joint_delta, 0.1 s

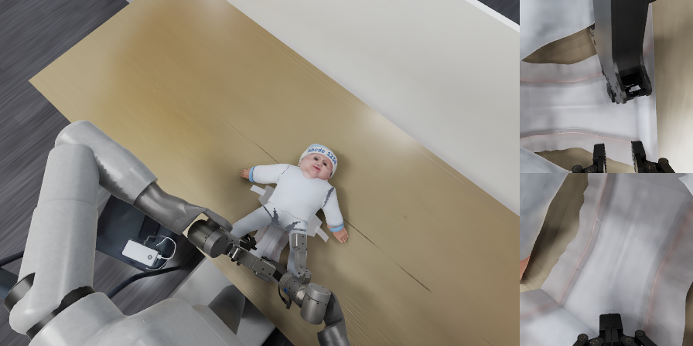R joints 24 38 -71 -99 86 42 -14, 235 24 15, -4 62 -78, 47 -68 -56, 0. L joints -61 54 105 -130 -56 52 10, 226 68 88, 14 -36 -92, -98 -18 -7, 23. Camera 246 53 937, 21 18 -96, 67 -74 0

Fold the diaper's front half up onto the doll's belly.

R500501498502502505496500 L490502510505500505480484
